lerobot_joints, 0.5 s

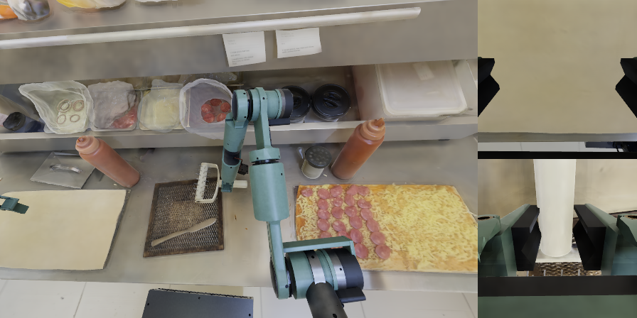R joints 149 -93 -78 -60 12 116 102, 544 -172 53, -3 20 -98, -100 -4 2, 23. L joints 49 81 -89 -108 -30 143 -36, 407 457 107, 0 1 -100, 2 -100 -1, 75. Camera 290 -275 624, 52 10 -85, 7 -99 -8
{"right_j1.pos": 148.8, "right_j2.pos": -92.6, "right_j3.pos": -77.7, "right_j4.pos": -60.5, "right_j5.pos": 11.7, "right_j6.pos": 115.8, "right_j7.pos": 102.4, "right_grip.pos": 31, "left_j1.pos": 49.3, "left_j2.pos": 81.1, "left_j3.pos": -88.5, "left_j4.pos": -108.4, "left_j5.pos": -30.4, "left_j6.pos": 143.4, "left_j7.pos": -36.1, "left_grip.pos": 100}

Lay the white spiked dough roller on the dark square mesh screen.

{"right_j1.pos": 151.0, "right_j2.pos": -102.3, "right_j3.pos": -88.7, "right_j4.pos": -61.0, "right_j5.pos": 15.6, "right_j6.pos": 114.3, "right_j7.pos": 112.1, "right_grip.pos": 0, "left_j1.pos": 49.0, "left_j2.pos": 80.9, "left_j3.pos": -88.7, "left_j4.pos": -108.3, "left_j5.pos": -30.5, "left_j6.pos": 143.5, "left_j7.pos": -35.9, "left_grip.pos": 100}
